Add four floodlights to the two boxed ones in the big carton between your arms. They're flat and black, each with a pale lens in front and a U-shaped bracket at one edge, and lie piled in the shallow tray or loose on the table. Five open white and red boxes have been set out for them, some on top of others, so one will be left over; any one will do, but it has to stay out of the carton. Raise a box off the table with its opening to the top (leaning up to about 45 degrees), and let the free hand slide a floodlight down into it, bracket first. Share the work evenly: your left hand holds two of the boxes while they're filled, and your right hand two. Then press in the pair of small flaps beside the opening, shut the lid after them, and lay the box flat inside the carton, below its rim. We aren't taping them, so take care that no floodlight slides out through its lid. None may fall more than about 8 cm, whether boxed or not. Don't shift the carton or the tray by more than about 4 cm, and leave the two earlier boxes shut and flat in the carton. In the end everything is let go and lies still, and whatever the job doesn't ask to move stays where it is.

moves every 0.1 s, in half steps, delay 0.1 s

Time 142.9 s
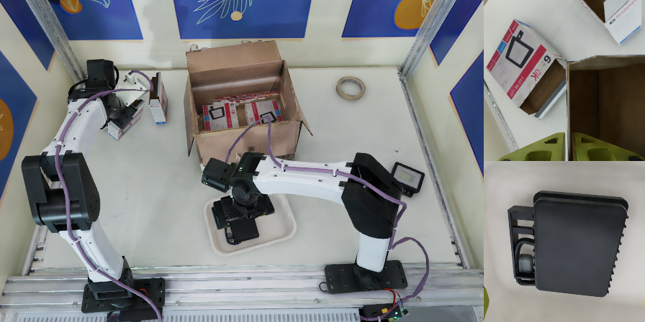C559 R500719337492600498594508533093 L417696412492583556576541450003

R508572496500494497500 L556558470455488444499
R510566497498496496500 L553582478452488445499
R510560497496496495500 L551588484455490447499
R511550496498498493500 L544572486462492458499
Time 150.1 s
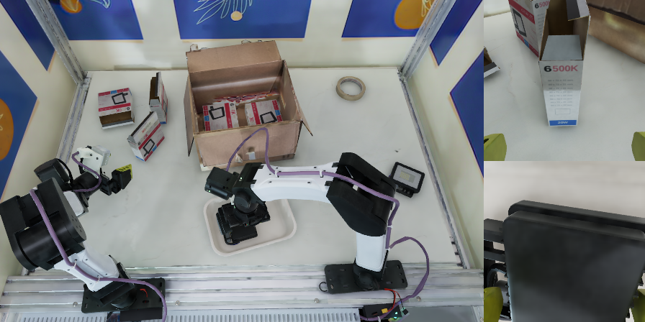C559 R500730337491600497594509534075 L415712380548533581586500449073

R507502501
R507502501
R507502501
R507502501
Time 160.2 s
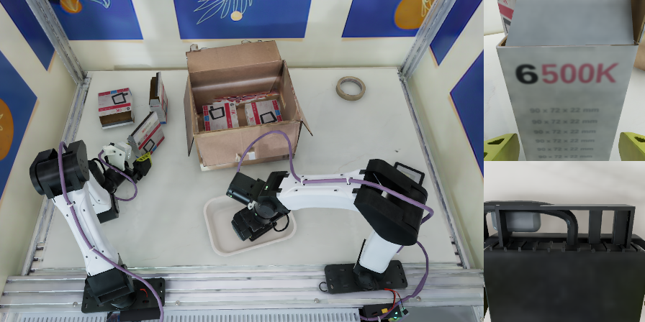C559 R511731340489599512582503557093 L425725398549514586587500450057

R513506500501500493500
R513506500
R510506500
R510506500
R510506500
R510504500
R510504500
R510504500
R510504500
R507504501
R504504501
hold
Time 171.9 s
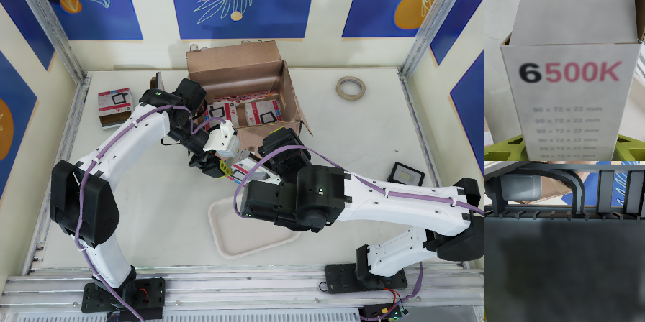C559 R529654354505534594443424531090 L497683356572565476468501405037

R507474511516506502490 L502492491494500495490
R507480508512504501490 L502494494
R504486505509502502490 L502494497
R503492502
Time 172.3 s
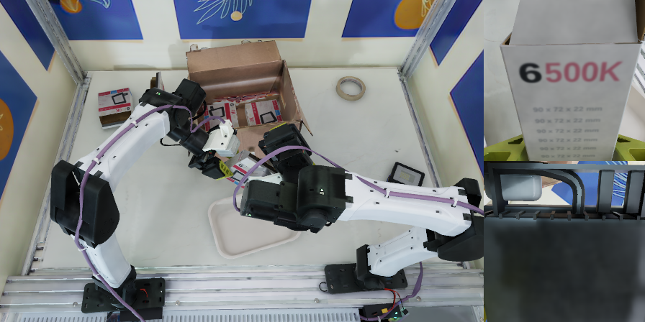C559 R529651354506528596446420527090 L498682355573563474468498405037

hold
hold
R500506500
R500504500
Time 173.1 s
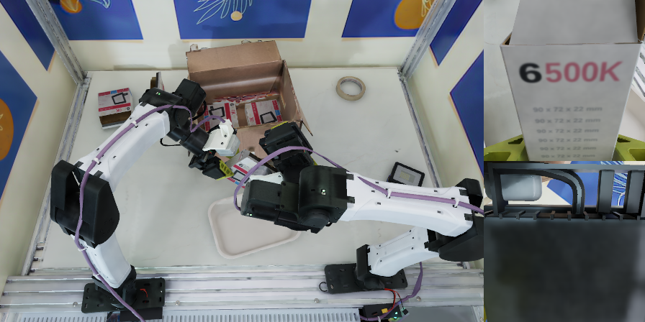C559 R529650355506526596446420525090 L498682355574562474468498405037

R489528504494500498490
R490526503494500498490 L497502500474478510490
R493522502494500498490 L498502499447454519490
R493508499496500502490 L500502500425436528490
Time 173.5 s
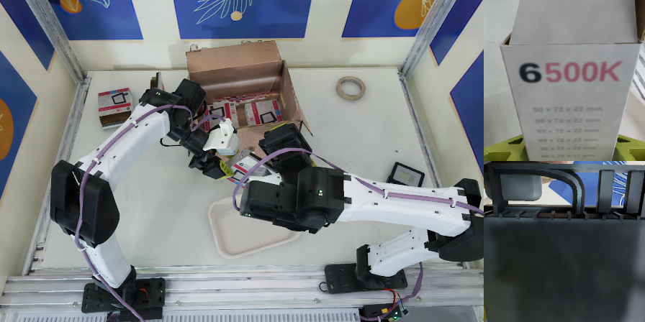C559 R529651355507526596445420525090 L498682355574562474472493404037

R494504498 L500502500414426532490
R496504499 L499502502435444525490
R496504499 L499502502459464517490
R496504499 L499502502499498502490
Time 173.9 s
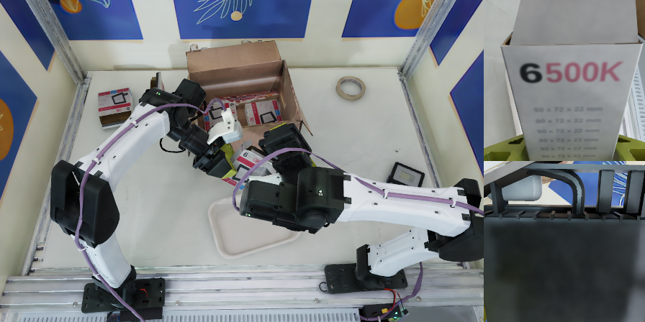C559 R529651355507526596445420525090 L498681354574562473503458409037

R494504498 L499502502527522491490
R496504499 L499502502548540484490
R496504499 L499502502560550481490
R484516498499500502490 L500502500548540484490
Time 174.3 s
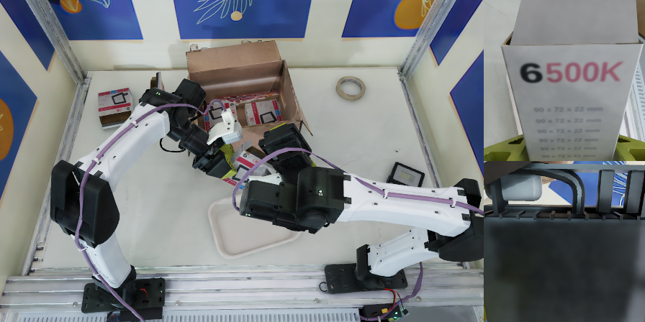C559 R529652355507526596445420525090 L498681354574562474496465406037

R477528497500500503490 L499500502533526490490
R475538496 L499502502519514495490
R480544497 L499502502512510497490
R484546495 L499502502510506497490
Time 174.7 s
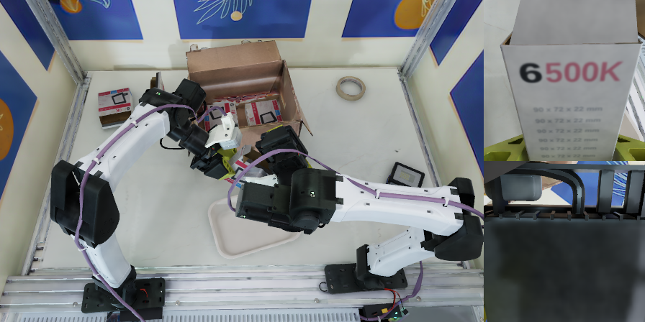C559 R527654355508526596446420526090 L498682355574562474483479404037

R482544494 L499500502508506499490
R481544492 L499502502506504499490
R479548491 L499500502
R480550490
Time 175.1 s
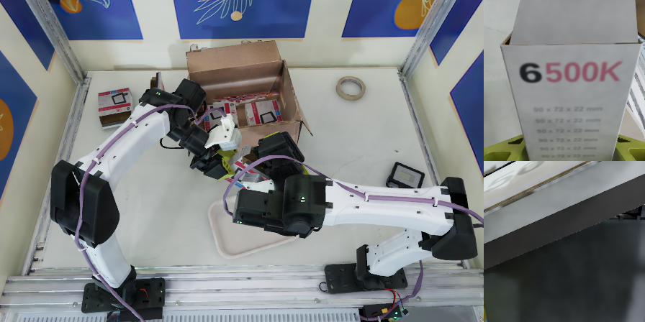C559 R526660355508527596446420527090 L498682355574562474480482404037

R480552490
R489540489495494484490
R496530489490490467490
R501518496487490455490
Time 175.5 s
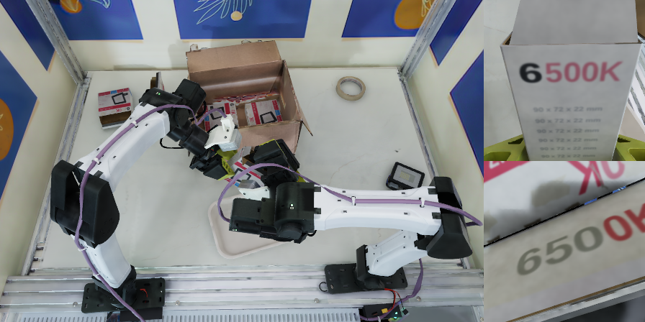C559 R524665354508527596446420527090 L498682354573563474480483404037

R500514503485492445490
R495510506484492439490
R491506508484492439490
R491504508486492449490
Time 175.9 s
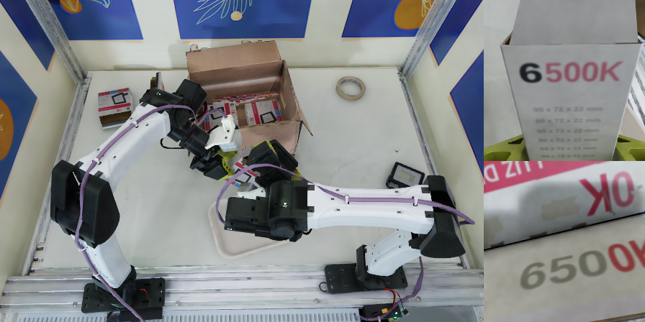C559 R522665355509529595432432528090 L498682354573563473480483404037

R492500507489494459490
R492498504493496467490
R489498504494496472490
R492500504494496475490
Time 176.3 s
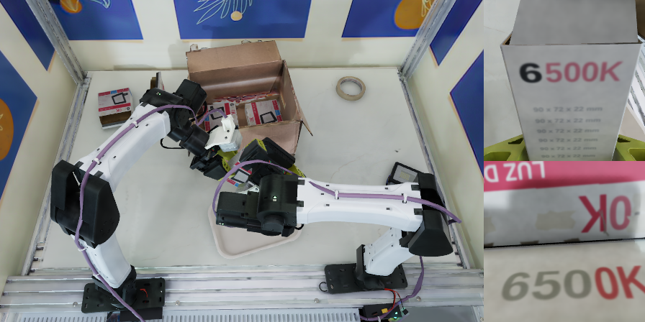C559 R520664356512532594423443528090 L498682354573563473480483404037

R500502500498496483490
R504500495503496490490
R505502494503496492490
R505502496502496491490
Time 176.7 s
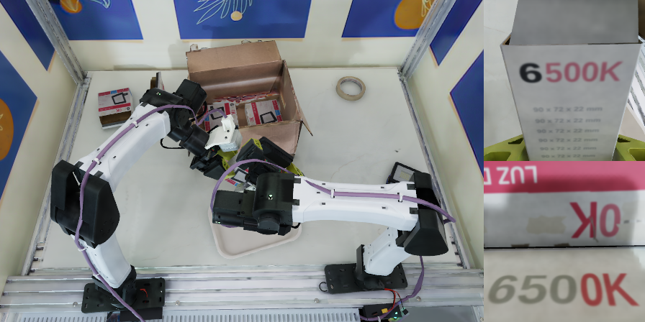C559 R519664356512532594421446528090 L498682354573563473480483404037

R507502498502498491490
R507502498503498492490
R507502498503498492490
R507502498502498491490
R507500498503498492490
R504498498504498495490
R504496498
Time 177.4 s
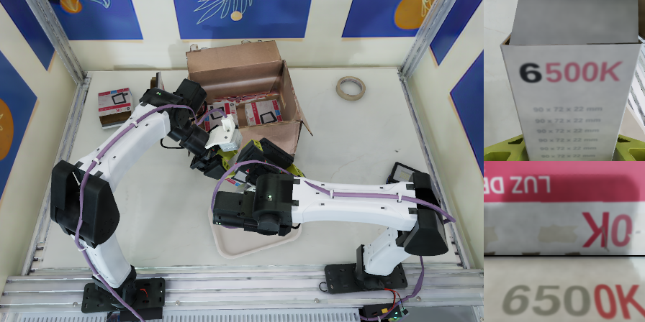C559 R519665356512532594419448528090 L498682354573563473479483404037

R501492498
R501492498
R503494500
R503496500
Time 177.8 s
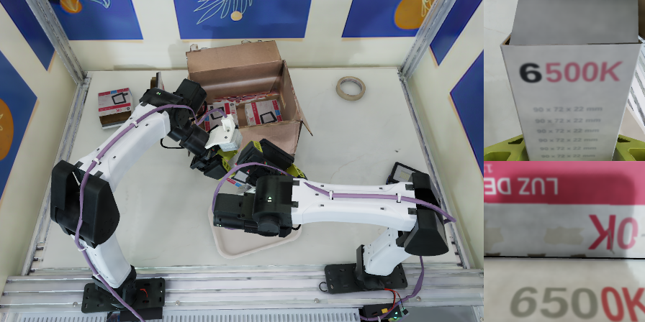C559 R519664356512531594418449527090 L498682354573563473479483404037

hold
hold
hold
hold
R500502500498500499514
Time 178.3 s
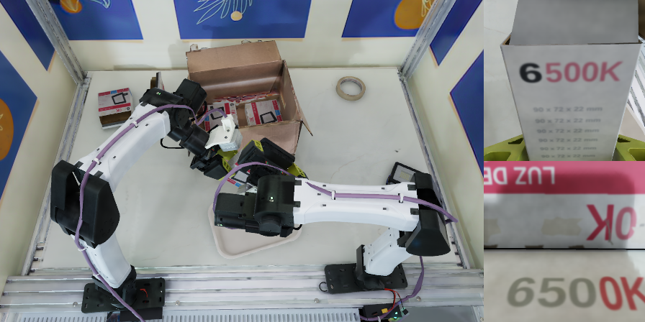C559 R520664356512530595419448527090 L498682354573563473480483404037

hold
hold
hold
R513482487493496499500 L504500505507502498490
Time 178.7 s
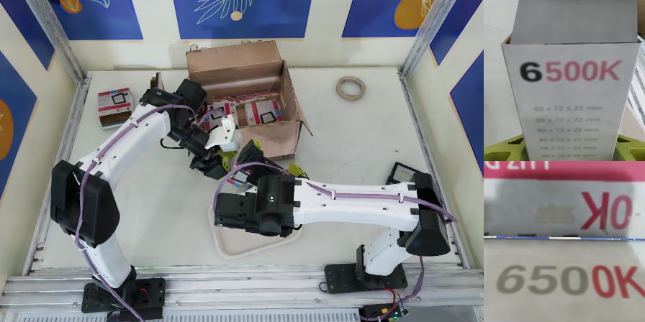C559 R520663356512529595419448526093 L498682354572564474480483404037

R527458475487490500500 L509496512512506494490
R533444470484488501500 L509498517518508494490
R514466478476482512500 L511496521525512491490
R492504491468476518500 L512496524531516489490
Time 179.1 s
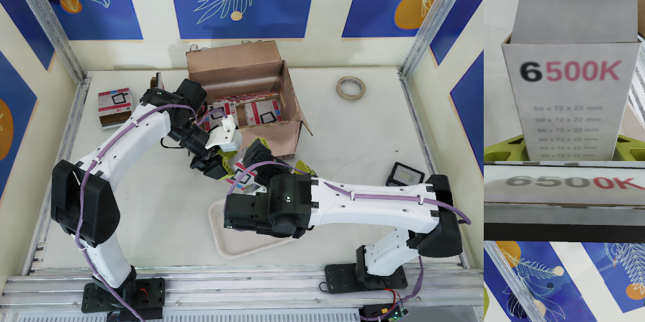C559 R523656353507530595418447523093 L498682355572564474479484404037

R474530488463468522500 L514496528540520488490
R461536482459462527500 L514494531544524486490
R453530479461460528460 L516494535549526485490
R450526476462458529460 L515494539552528485490
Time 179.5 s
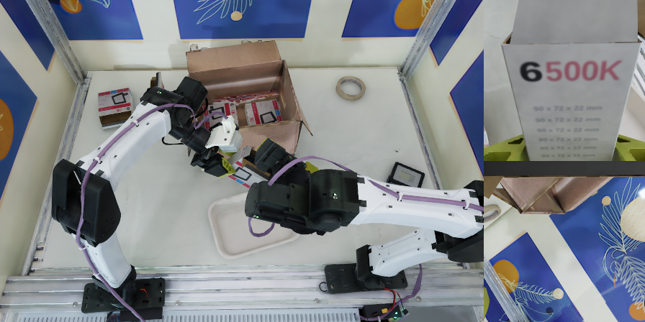C559 R526656351492542590420444520084 L499681357573564476471497404037

R448528475466458527476 L515494539555530485490
R447526474469458527500 L514494541555528485490
R448520480477468523500 L510496533544522489490
R448516482480470522500 L508496532541520489490
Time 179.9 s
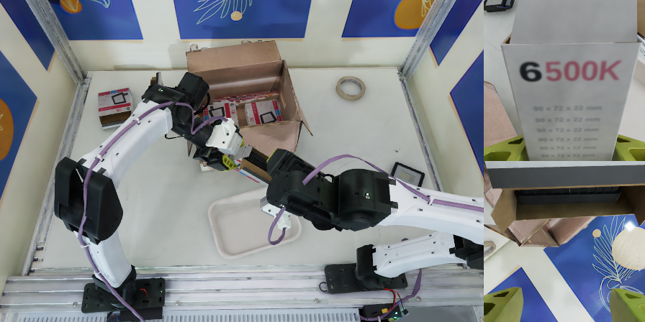C559 R525659348475552582422439515051 L501681361575563480460518410037

R448514482481472521500 L508496532540518491490
R452512483481472521500 L509498535540518491490
R457510487484474521500 L508496529537518491490
R460512489485476519500 L505496526536518493490
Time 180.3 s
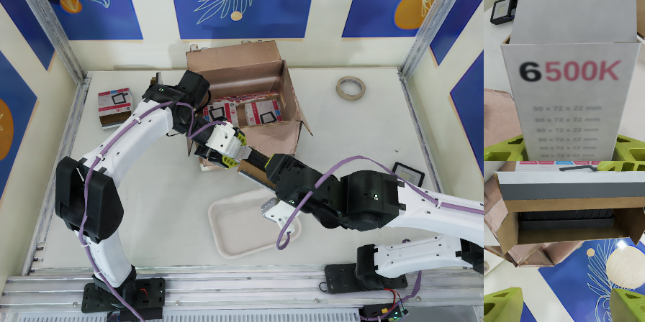C559 R523662346465556575423438511051 L502680363576562482454532417037

R462510491487480517500 L504496521531514493490
R461502492489484517500 L501498518524508496490
R461496492491488518500 L501498518518504496490
R462494493492490517500 L501500516514502498490
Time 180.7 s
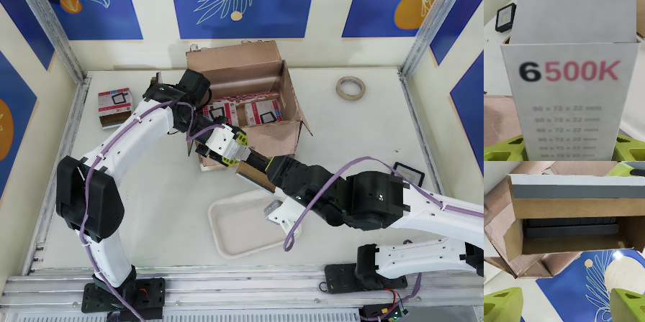C559 R522664346461558572423437509051 L502680364576562483450540423037

R466494494492490517500 L499500514512502497490
R466494494493492515500 L499500514511502499490
R471494495495492514500 L499500512508502499490
R475494496496494512500 L498502509
